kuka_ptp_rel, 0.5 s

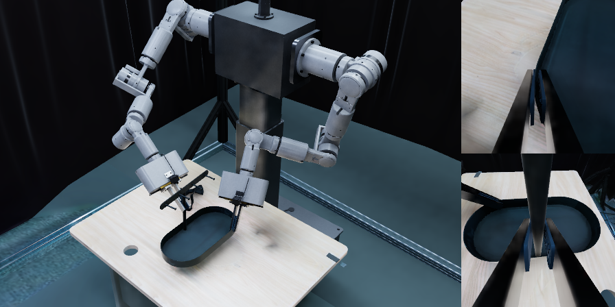R joints -44 92 44 -47 78 58 -69, 479 69 160, 6 78 -62, 100 -7 1, 12. L joints -76 -107 153 -96 61 93 -71, 381 201 77, 62 24 -75, 35 -94 -1, 3. Torso joints 156. Base. Camera 1365 1063 1276, -62 -55 -56, -66 75 0

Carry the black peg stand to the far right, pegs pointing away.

R: PTP_REL {A1 -0.89, A2 -1.68, A3 -0.70, A4 -4.04, A5 -1.03, A6 -0.99, A7 4.12}
R: GRIP(0.0)
L: PTP_REL {A1 -0.19, A2 1.03, A3 0.33, A4 -1.54, A5 -0.72, A6 -0.92, A7 1.35}
L: GRIP(0.0)
